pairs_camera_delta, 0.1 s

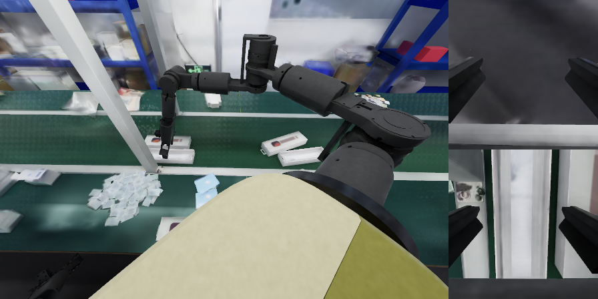R -271 5 735, -28 63 73, 4 -75 66, 76. L -654 474 627, -48 5 87, 72 -54 43, 78. Base. Head -42 49. Camera 609, 0 -66 -75

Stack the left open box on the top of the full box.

R: position x=-5 y=+1 z=-4 rotation rx=-2.0 ry=-0.9 rz=-0.1 grip=+2 | L: position x=+0 y=+0 z=+0 rotation rx=-0.1 ry=+0.0 rz=+0.0 | base forward=+0 left=+0 turn_left=+0.0 | head pan=+0.1 tilt=-0.1
